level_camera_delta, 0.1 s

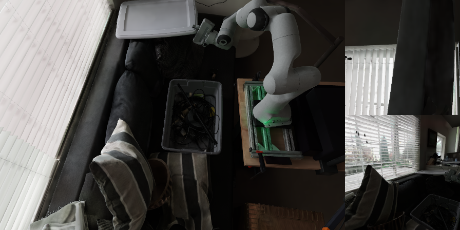R 134 1082 1204, -92 -29 27, -28 96 7, 14. Camera 1547, -1 89 45, 100 1 0

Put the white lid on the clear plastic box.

R519446462503486511486
